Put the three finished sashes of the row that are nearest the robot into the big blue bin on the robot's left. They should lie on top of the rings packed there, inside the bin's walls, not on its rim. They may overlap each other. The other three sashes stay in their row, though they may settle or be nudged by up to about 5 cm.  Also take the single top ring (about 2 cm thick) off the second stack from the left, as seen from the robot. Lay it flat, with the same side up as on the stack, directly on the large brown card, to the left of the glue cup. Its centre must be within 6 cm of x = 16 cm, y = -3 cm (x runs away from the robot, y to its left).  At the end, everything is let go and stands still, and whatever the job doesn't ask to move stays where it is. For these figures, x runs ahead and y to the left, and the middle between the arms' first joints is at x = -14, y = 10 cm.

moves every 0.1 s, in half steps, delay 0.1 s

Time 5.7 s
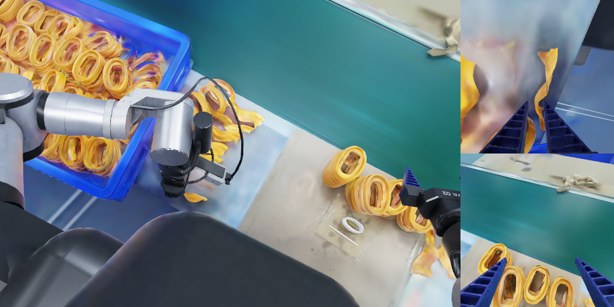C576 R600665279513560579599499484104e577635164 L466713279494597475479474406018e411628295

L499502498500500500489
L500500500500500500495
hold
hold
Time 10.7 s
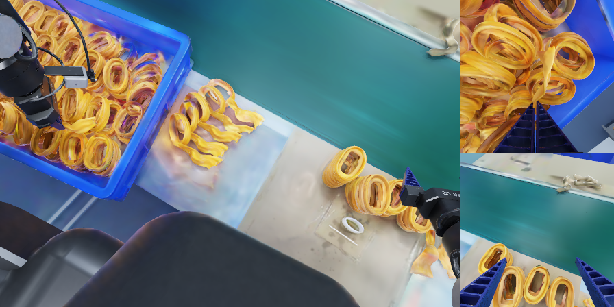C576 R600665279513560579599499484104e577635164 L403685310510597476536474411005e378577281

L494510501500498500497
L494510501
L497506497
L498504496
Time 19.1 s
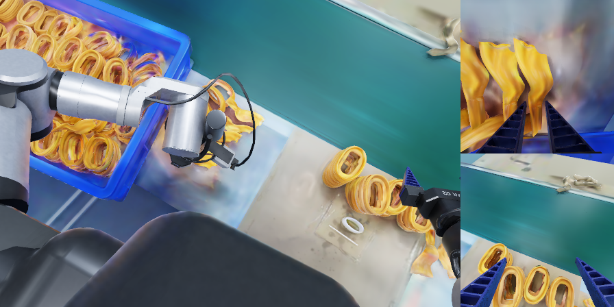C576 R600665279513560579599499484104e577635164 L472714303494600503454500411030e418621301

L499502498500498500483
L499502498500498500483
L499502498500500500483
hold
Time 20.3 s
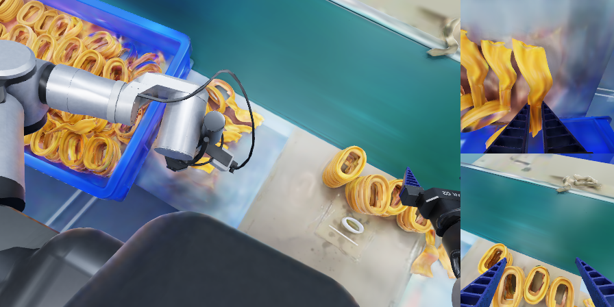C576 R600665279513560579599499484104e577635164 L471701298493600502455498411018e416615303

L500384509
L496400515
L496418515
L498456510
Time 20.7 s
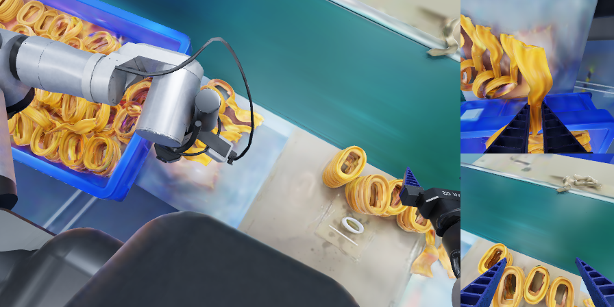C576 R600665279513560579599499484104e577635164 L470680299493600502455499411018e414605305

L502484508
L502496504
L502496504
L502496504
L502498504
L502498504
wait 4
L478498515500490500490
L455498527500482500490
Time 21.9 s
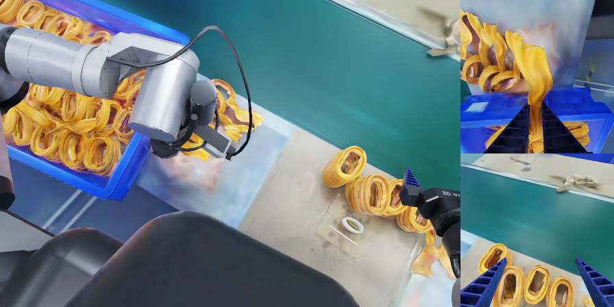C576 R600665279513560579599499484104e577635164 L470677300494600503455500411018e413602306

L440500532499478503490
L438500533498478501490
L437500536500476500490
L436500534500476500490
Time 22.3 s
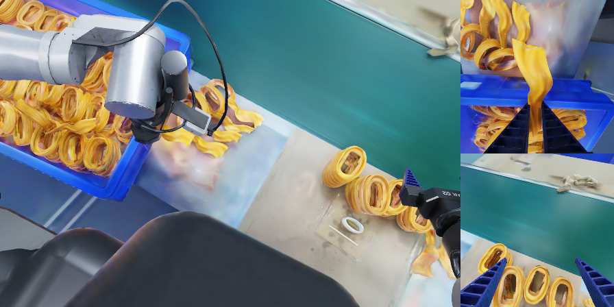C576 R600665279513560579599499484104e577635164 L458676308494600502470500405018e402597302

L438500533498478501490
L436498534498476501490
L463500519498484501490
L461502520499486503490
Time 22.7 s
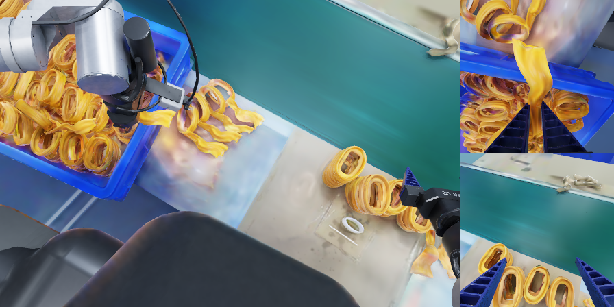C576 R600665279513560579599499484104e577635164 L446675315493600501485500401018e392591297

L448500526500482500490
L435498535500476500490
L463500519498486501490
L461506520498486501490
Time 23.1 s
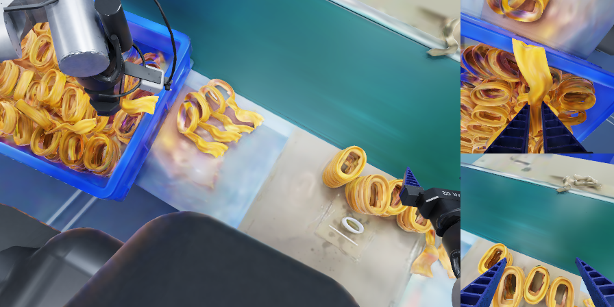C576 R600665279513560579599499484104e577635164 L436675321493600500497500400018e388587293

L448508526498480501490
L433508536501476502490
L462508518500486500490
L464522512498488501490
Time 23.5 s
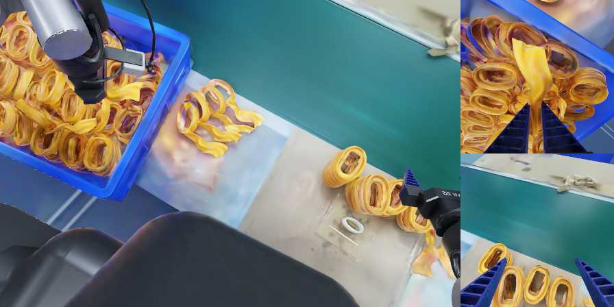C576 R600665279513560579599499484104e577635164 L427675327493600500510501400018e385585290

L463534515498488501490
L458534515497488503490
L468528512498492501490
L479520507
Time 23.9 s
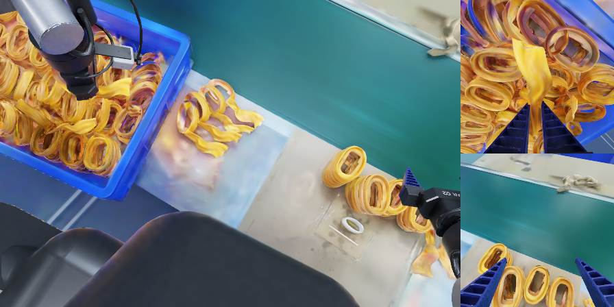C576 R600665279513560579599499484104e577635164 L420681331493600499517500401018e385586290

L485520500
L491522500498496501490
L490522498
L493518499
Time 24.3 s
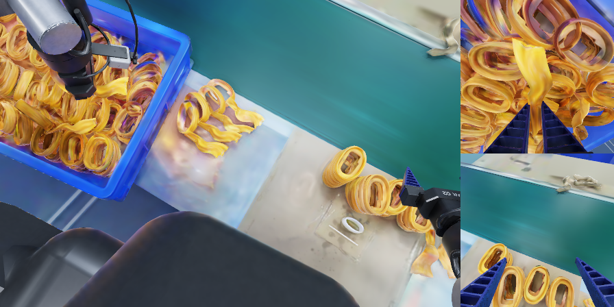C576 R600665279513560579599499484104e577635164 L418684332493600499519500402018e385587290

L492516497
L494514496
L494514496
L495514498
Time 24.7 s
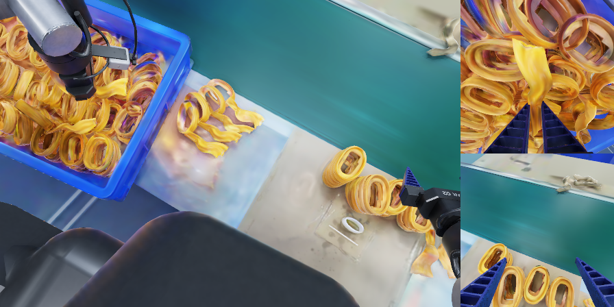C576 R600665279513560579599499484104e577635164 L417686333493600499520500402018e385588290

L494514496
L494510496
L496508495
L498506496
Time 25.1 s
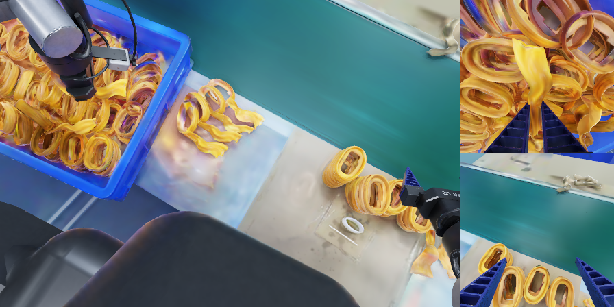C576 R600665279513560579599499484104e577635164 L416688333493600499520500402018e385589290

L498504496
L497504495
L497504495
L498502496
hold
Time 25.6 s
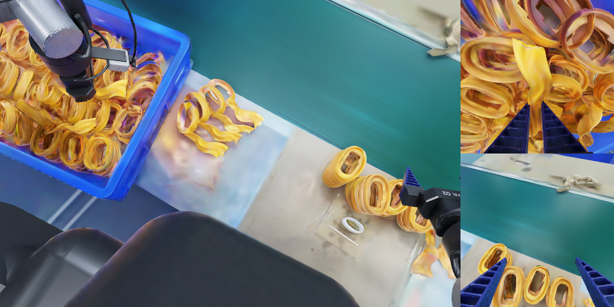C576 R600665279513560579599499484104e577635164 L416688333493600499520500402018e385589290

hold
L501502497500500500515
L501500497500500500515
L500500500500500500512
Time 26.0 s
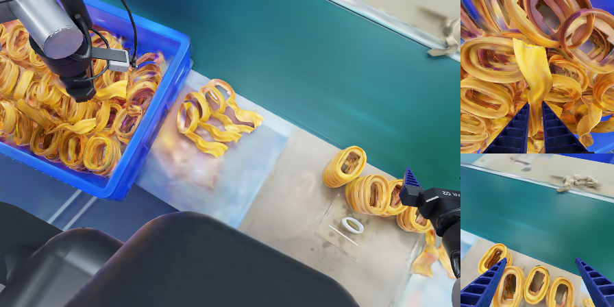C576 R600665279513560579599499484104e577635164 L416688332493600498520500402025e385589290

hold
hold
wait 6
L504476498
L507450497
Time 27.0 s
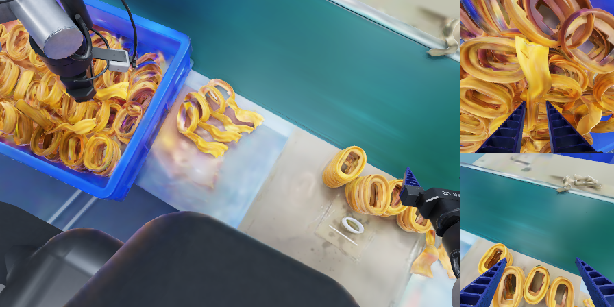C576 R600665279513560579599499484104e577635164 L416688332493600498520500402032e385589290

L529426495502504499500
L545418488502508499500
L563448484502514499500
L569478483502518499500
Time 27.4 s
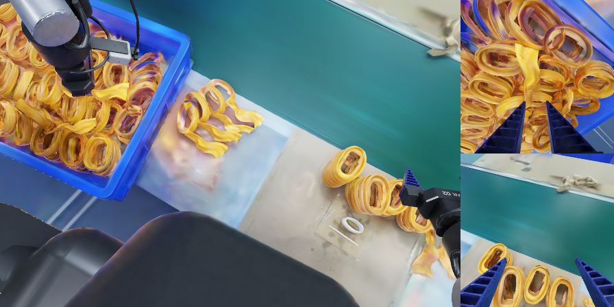C576 R600665279513560579599499484104e577635164 L422675330492600498516500401032e385584290

L570492479499520498500
L567494482501520497500
L570500481502520499500
L568502480500518500500e531538525
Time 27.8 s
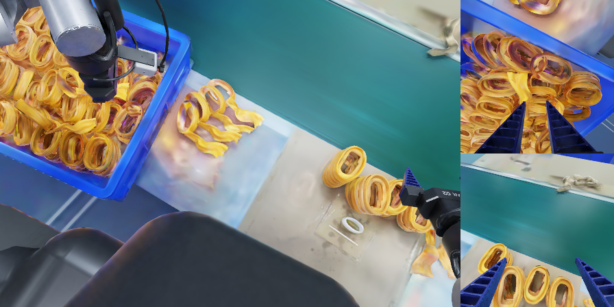C576 R600665279513560579599499484104e577635164 L436673326493600500502500400032e390588294

L567504478500520500500e536540525
L570504479499520498500
L568504480499518498500
L564512481502518499500
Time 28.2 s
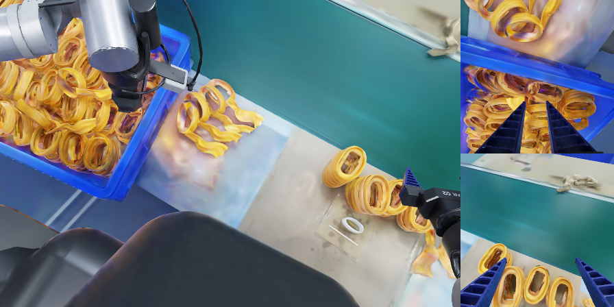C576 R600665279513560579599499484104e577635164 L450674321493600500488499401032e397595300

L563520480502522499500
L562522476500522500500
L554532479500522500500
L552542483500522500500
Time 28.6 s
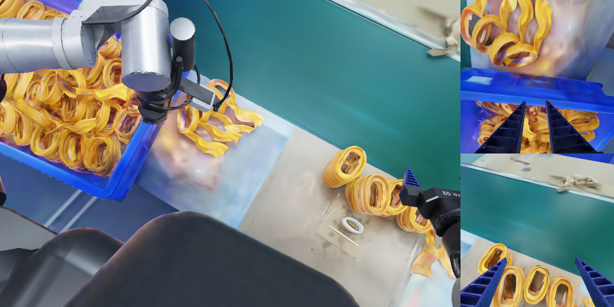C576 R600665279513560579599499484104e577635164 L463678317493600502473500404032e407601304

L548544480498522501500e545520512
L541546483500520500500e539518508
L529546491503518501500
L521542488500514500500
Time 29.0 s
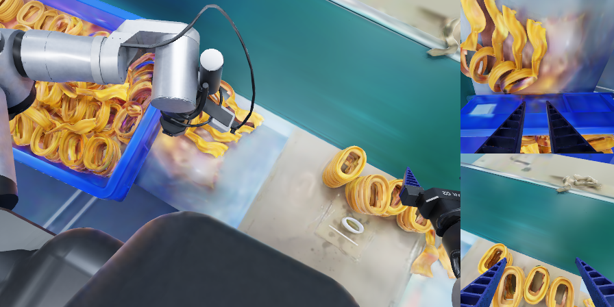C576 R600665279513560579599499484104e577635164 L472688314494600503458500409032e415607305

L517536490498510501500
L510524493498506501500
L506520495500506500500
L505520497
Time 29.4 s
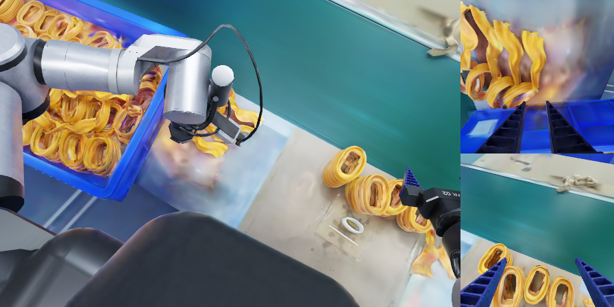C576 R600665279513560579599499484104e577635164 L475694312494600503452500412032e419611305

L505520496498504501500
L504516498500504500500
L504512498500504500500
L504510494
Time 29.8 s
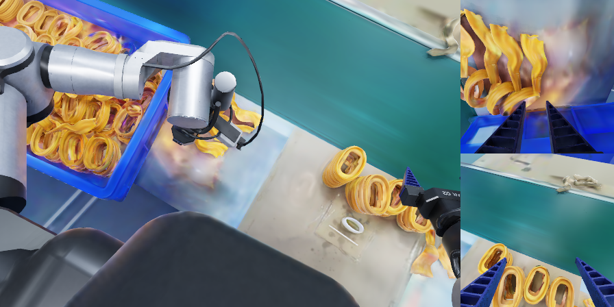C576 R600665279513560579599499484104e577635164 L476697312494600504449500414032e420612305

L503510497500502500500
L501512497
L503512497500504500500
L501508497
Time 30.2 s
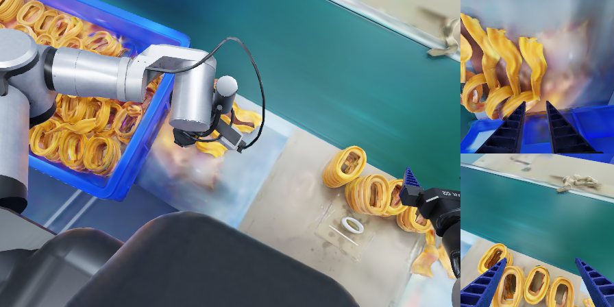C576 R600665279513560579599499484104e577635164 L477699311494600504448500415032e421613305

hold
hold
hold
L498524501500498500500
L498544501500496500500
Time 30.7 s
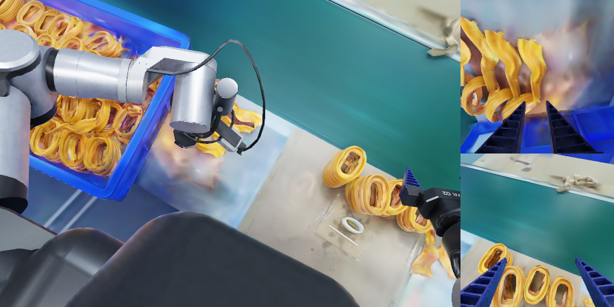C576 R600665279513560579599499484104e577635164 L477700311494600504447500415032e421614304

L497536497
L497528499
L498530501
L497530497
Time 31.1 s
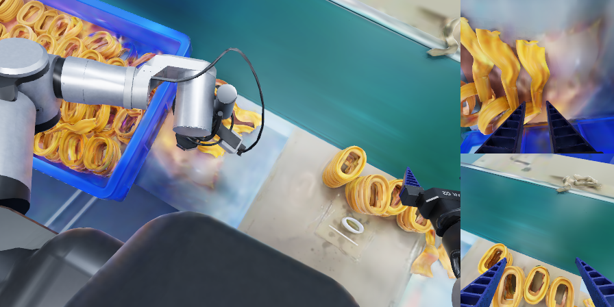C576 R600665279513560579599499484104e577635164 L477707311494600504448501415032e422617303

L497518499
L499514498
L500514500
L499516498
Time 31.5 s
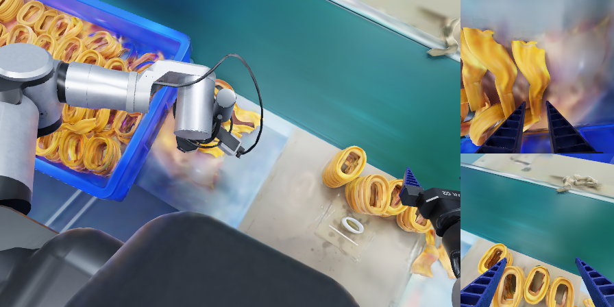C576 R600665279513560579599499484104e577635164 L476711311494600504448500414032e422619303

L498512501
L499512498
L500510500
L499512498
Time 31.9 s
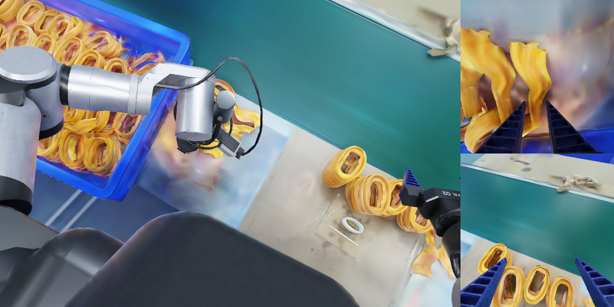C576 R600665279513560579599499484104e577635164 L476714311494600504448500415032e422620302

L498510501
L496508502500500500468
L496504502500498500468
L497502499499498503480
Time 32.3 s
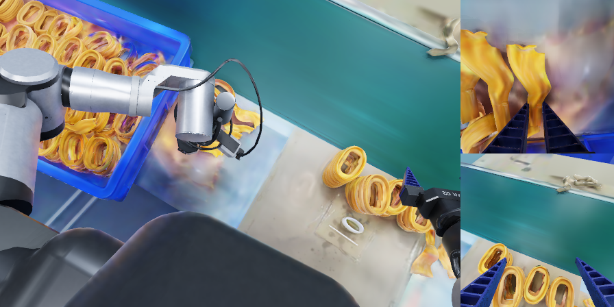C576 R600665279513560579599499484104e577635164 L477715311495600504448500415021e423621302

L497500499499500503481
L497500499500500500482
hold
hold
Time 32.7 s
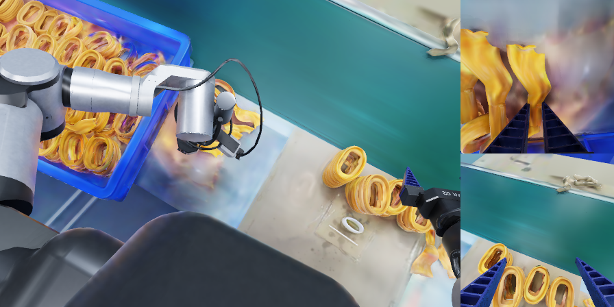C576 R600665279513560579599499484104e577635164 L476715311494600504448500415019e422621302

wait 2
L495472494
L491444485
L498410490
L503392492
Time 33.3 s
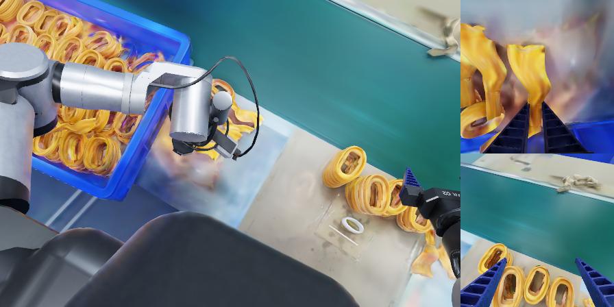C576 R600665279513560579599499484104e577635164 L474708309493600503449499414019e420617303

L502384504
L498384510
L495400513
L497420512
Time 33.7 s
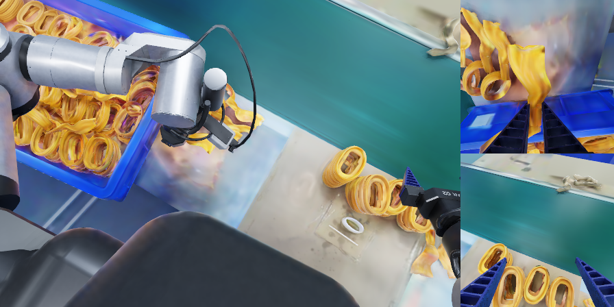C576 R600665279513560579599499484104e577635164 L472686308493600502449499414019e416607305

L499456507
L504484505
L504496500
L503496503
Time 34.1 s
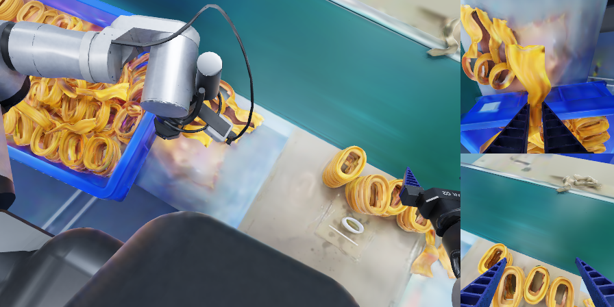C576 R600665279513560579599499484104e577635164 L471678309494600503448500414019e414602306

L505498502
L505498502
L503498503
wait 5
L480498518500490500490
L457498535500482500490
L443500544499478503490
L444500541498476501490
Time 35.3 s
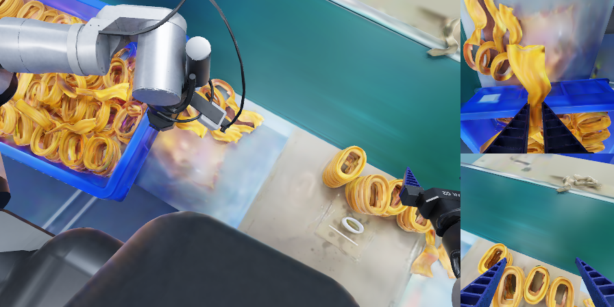C576 R600665279513560579599499484104e577635164 L466677315494600503455500410019e410600305

L445500543500476500490
L465502525500486500490
L465500525498486501490
L454500534498480501490
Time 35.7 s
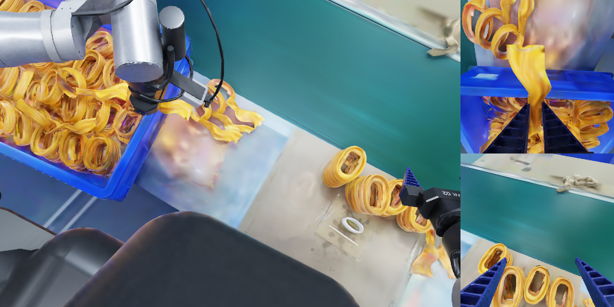C576 R600665279513560579599499484104e577635164 L457677322494600503468500405019e403597302

L442500547500474500490
L465502525498486501490
L462500527498486501490
L452500535498480501490
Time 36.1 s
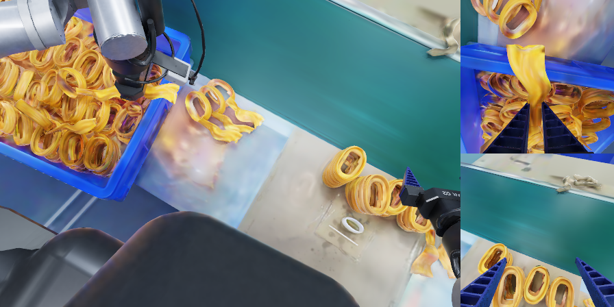C576 R600665279513560579599499484104e577635164 L448676330493600501480500402019e399595300

L440500546501474502490
L465502525500486500490
L463504526500486500490
L455506536497480499490
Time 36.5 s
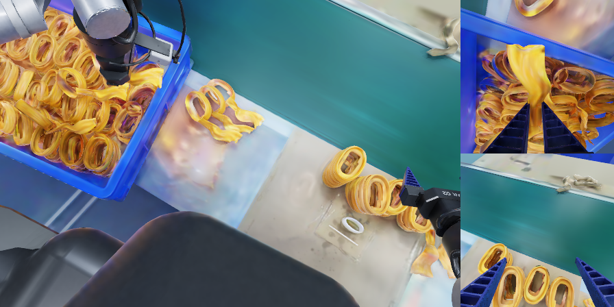C576 R600665279513560579599499484104e577635164 L440676337493600501493501400019e396593299

L441508545498476501490
L463506526500484500490
L467520520500488500490
L465532525498488501490
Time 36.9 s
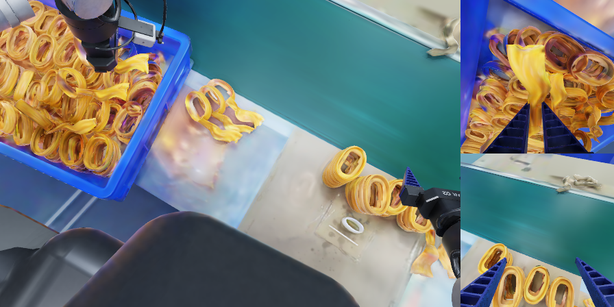C576 R600665279513560579599499484104e577635164 L431677345493600500506501400019e396594299

L462536522498488501490
L470530516498490501490
L479518507498494501490
L488520503
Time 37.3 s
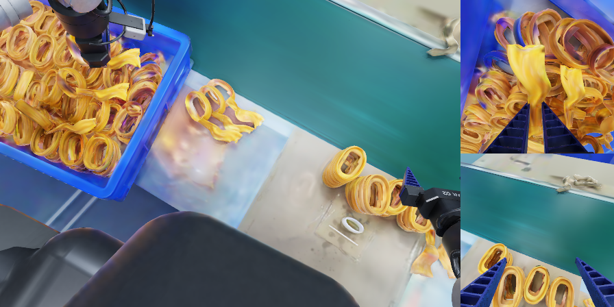C576 R600665279513560579599499484104e577635164 L425682349493600499512500401019e396596299

L491524500
L490524498498498501490
L493520499
L493516499
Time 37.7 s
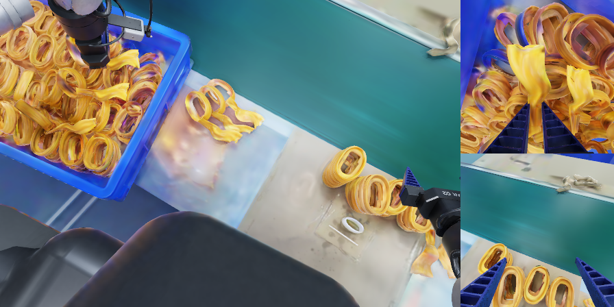C576 R600665279513560579599499484104e577635164 L423686351494600499514500401019e397598299

L495514498
L493514499
L494514496
L494514496498498501490
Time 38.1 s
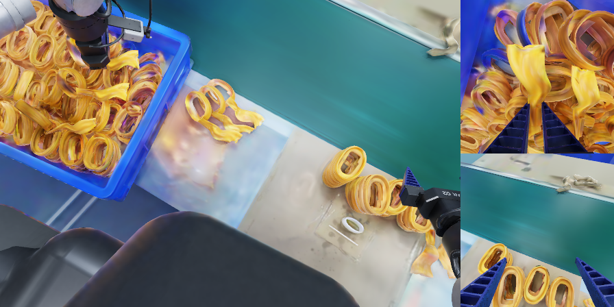C576 R600665279513560579599499484104e577635164 L423688351494600499514500401019e397599299

L495512498
L497508497
L497506495
L497506495
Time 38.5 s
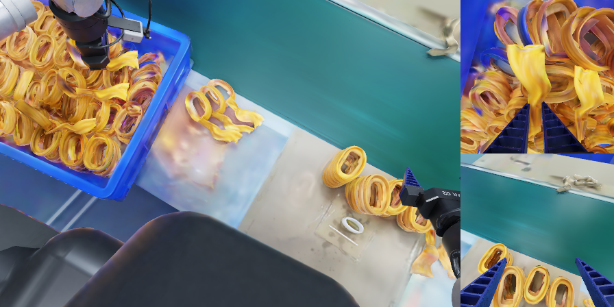C576 R600665279513560579599499484104e577635164 L422689351494600499515500401019e398600299

L497504495
L498504496
L498504496
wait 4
L500500500500500500523
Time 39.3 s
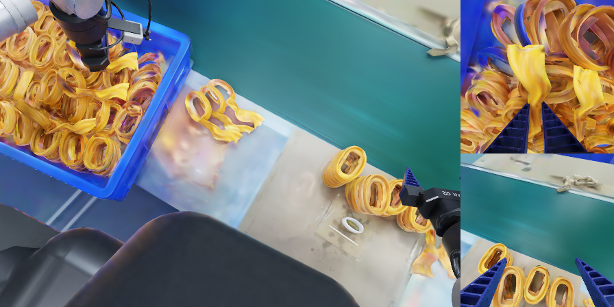C576 R600665279513560579599499484104e577635164 L422690351493600499515500401019e398600299

L500500500500500500523
L500500500500500500517
hold
hold
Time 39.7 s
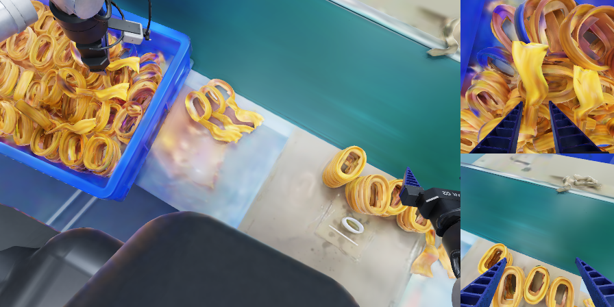C576 R600665279513560579599499484104e577635164 L422690351493600499515500401040e398600299

hold
hold
L500474500
L500448500
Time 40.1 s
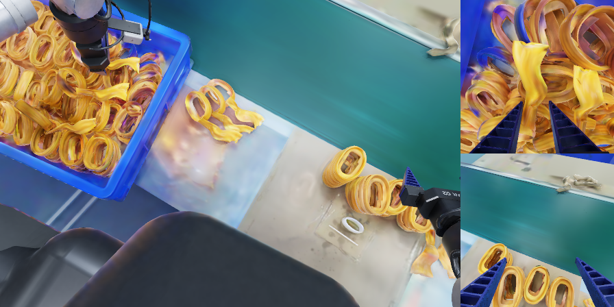C576 R600665279513560579599499484104e577635164 L421689351493600498515499401040e397599299

L512418501
L522404496
L529416495
L528434494
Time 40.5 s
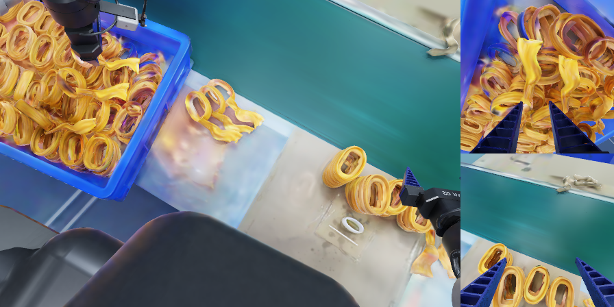C576 R600665279513560579599499484104e577635164 L423676349493600498515499401040e396593299

L517464494
L507486501
hold
hold
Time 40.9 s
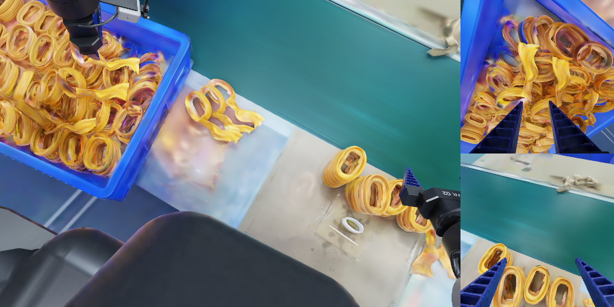C576 R600665279513560579599499484104e577634164 L426668349493600499515500401040e396590299

R489510494490500502475
R478518490481498502475
R465524487473496504486
R458532482467496504500
